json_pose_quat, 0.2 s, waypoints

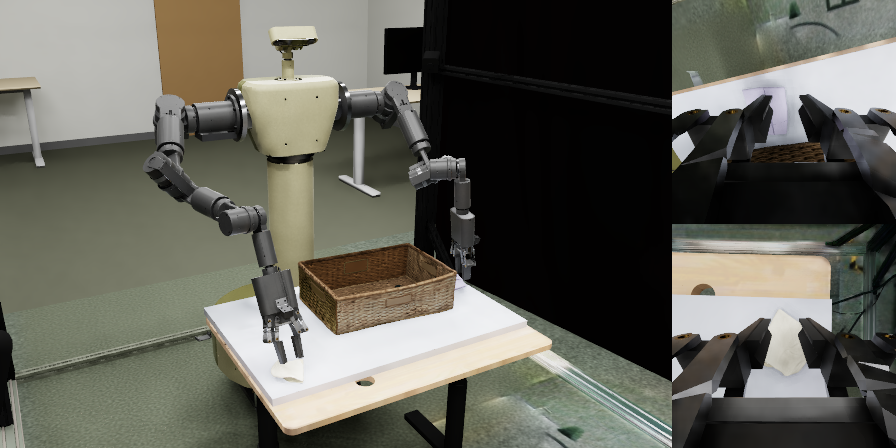R 698 -317 61, 43 4 -90, 5 -100 -3, 31. L 518 345 66, -2 12 -99, 98 -20 -5, 30. Camera 1909 -836 874, -83 44 -34, 47 88 0
{"right": {"position": [0.698, -0.317, 0.061], "rotation": [0.018, -0.975, -0.021, -0.222], "gripper": 0.031}, "left": {"position": [0.518, 0.345, 0.066], "rotation": [0.052, -0.775, -0.629, -0.027], "gripper": 0.030}}

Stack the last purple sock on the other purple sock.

{"right": {"rotation": [0.018, -0.974, -0.022, -0.223], "gripper": 0.033}, "left": {"position": [0.518, 0.344, 0.077], "rotation": [0.052, -0.774, -0.631, -0.026], "gripper": 0.032}}
